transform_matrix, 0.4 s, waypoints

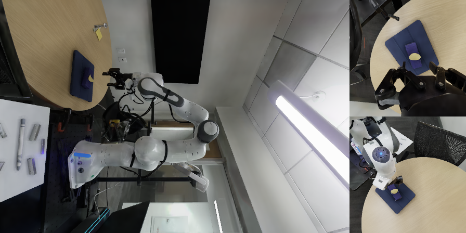R 425 -110 107, 0 0 -100, 56 83 0, 74. Camera 147 731 499, 7 -100 3, 1 3 100
matrix: -0.831 0.556 -0.004 0.425 0.556 0.831 0.000 -0.110 0.003 -0.002 -1.000 0.107; gripper: 0.074

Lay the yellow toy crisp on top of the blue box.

matrix: -0.832 0.555 -0.003 0.428 0.555 0.832 0.004 -0.109 0.005 0.001 -1.000 0.106
